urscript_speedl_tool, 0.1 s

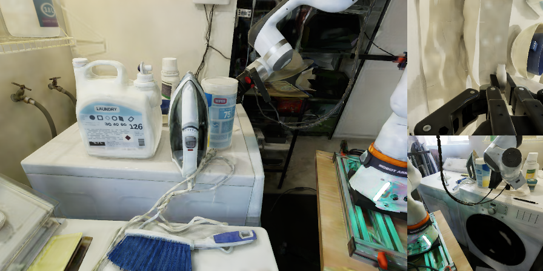R 78 280 807, -76 61 -21, -60 -79 -12, 9. Camera 353, 2 48 88, 100 -4 0

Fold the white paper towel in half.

speedl(in_tool([0.000, 0.000, 0.000, 0.00, 0.00, 0.00]), a=5)
rq_move(255)
